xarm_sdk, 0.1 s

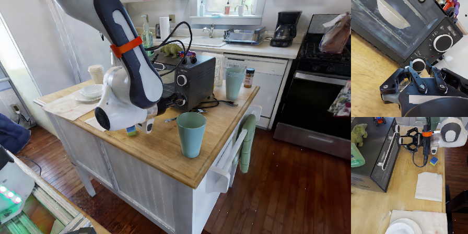R 567 -209 78, 96 -11 -25, 7 -78 62, 43. Camera 12 -551 413, 71 46 -54, 52 -85 -4
arm.set_servo_cartesian([567.4, -208.9, 78.1, 112.0, -47.9, 66.6])
arm.set_gripper_position(410)

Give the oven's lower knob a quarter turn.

arm.set_servo_cartesian([577.2, -213.3, 73.6, 135.5, -71.2, 42.8])
arm.set_gripper_position(19)
